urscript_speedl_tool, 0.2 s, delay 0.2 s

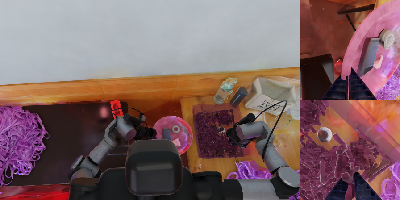R 465 1241 305, 4 99 11, 73 4 -69, 12. L 30 1249 329, 56 83 8, 82 -56 11, 4. Camera 1331, 0 91 42, 100 0 0

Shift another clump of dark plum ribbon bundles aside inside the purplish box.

speedl(in_tool([-0.005, 0.003, 0.028, 0.01, -0.01, 0.00]), a=5) # right
rq_move(255) # right
speedl(in_tool([0.000, 0.000, 0.000, 0.00, 0.00, 0.00]), a=5) # left
rq_move(255) # left
